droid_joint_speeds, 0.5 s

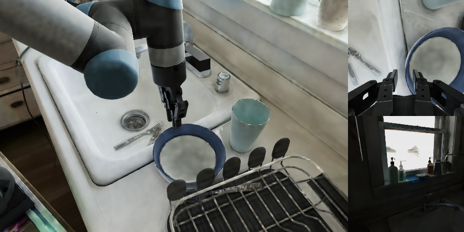R joints -220 -81 125 -136 -101 -13, 409 -229 92, -9 -18 -98, -44 -87 20, 27. Camera 78 -499 557, 53 43 -73, 63 -77 0

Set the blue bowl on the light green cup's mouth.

[-0.01, 0.04, 0.01, -0.05, 0.00, -0.03, 1.00]
